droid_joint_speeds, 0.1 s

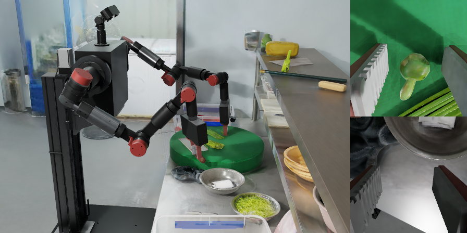R joints 147 -93 -87 -81 0 132 -31, 452 -266 163, 11 8 -99, 53 -85 -1, 36. L joints -149 -104 138 -37 -32 86 -34, 579 176 86, 8 -2 -100, -7 -100 1, 37. Camera 527 -1774 875, -10 93 -34, 99 11 0

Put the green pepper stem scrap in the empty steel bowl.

[0.00, 0.00, 0.00, 0.00, 0.00, 0.00, 0.00, 0.49, -0.04, -0.02, -0.03, 0.08, -0.02, -0.03, -0.01, 0.48]
